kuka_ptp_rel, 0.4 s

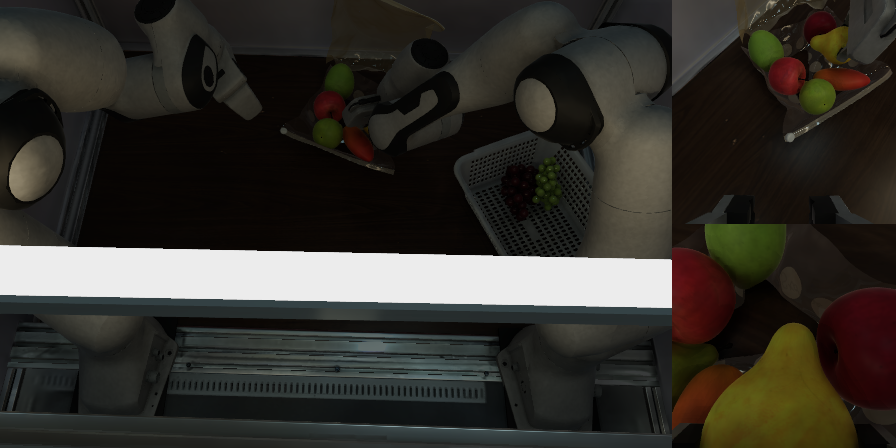R joints 21 30 11 -127 2 173 50, 507 -79 74, 19 23 -95, 39 -91 -14, 65. L joints -31 -8 7 -149 -27 158 100, 445 207 236, 22 -30 -93, -81 -59 0, 27. Camera -298 19 1150, 45 -1 -89, 3 -100 2

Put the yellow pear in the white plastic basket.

R: PTP_REL {A1 -8.84, A2 -18.08, A3 9.44, A4 -9.17, A5 5.24, A6 -14.65, A7 -21.44}
R: GRIP(60.3)
L: GRIP(27.6)
